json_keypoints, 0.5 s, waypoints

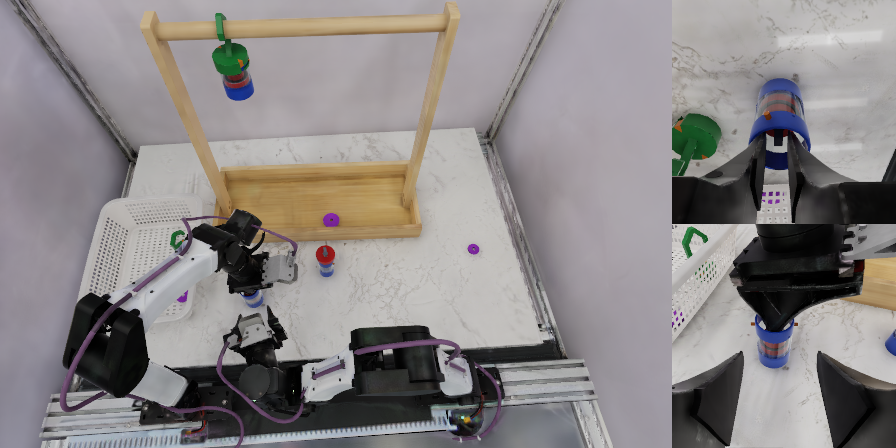R 162 140 122, 97 25 -5, 26 -97 4, 60. L 245 159 82, -1 -27 -96, -100 4 0, 16. Camera -105 -36 965, 50 -2 -87, -6 -100 -1
{"right": {"points": [46.0, 109.7, 128.3, 151.7, 178.8, 120.7, 172.1, 101.7, 123.9]}, "left": {"points": [247.2, 192.2, 197.1, 227.4, 160.1, 81.8, 263.6, 158.5, 81.7]}}

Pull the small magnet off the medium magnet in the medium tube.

{"right": {"points": [46.0, 109.7, 128.3, 151.7, 178.7, 120.7, 172.1, 101.8, 123.9]}, "left": {"points": [244.7, 193.4, 186.5, 224.3, 162.5, 70.9, 260.6, 161.5, 70.5]}}
